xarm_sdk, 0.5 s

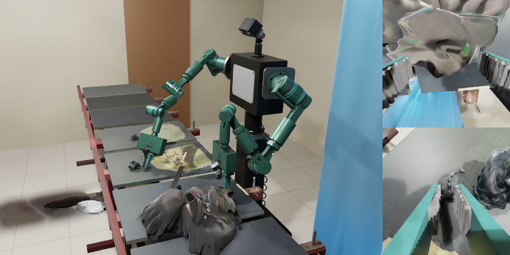R 597 -3 28, 41 30 -86, 63 -77 3, 18. L 358 462 127, 0 -1 -100, -4 -100 1, 80. Camera 949 1673 863, -32 -88 -34, -94 35 0
right.set_servo_cartesian([596.5, -2.7, 27.9, 177.8, -30.4, 40.5])
right.set_gripper_position(188)
left.set_servo_cartesian([357.8, 461.8, 126.7, 179.4, 0.1, -2.1])
left.set_gripper_position(850)

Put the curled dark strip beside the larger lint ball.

right.set_servo_cartesian([605.2, -9.8, 18.3, 177.9, -30.5, 40.3])
right.set_gripper_position(347)
left.set_servo_cartesian([358.1, 461.7, 126.9, 179.4, 0.1, -2.1])
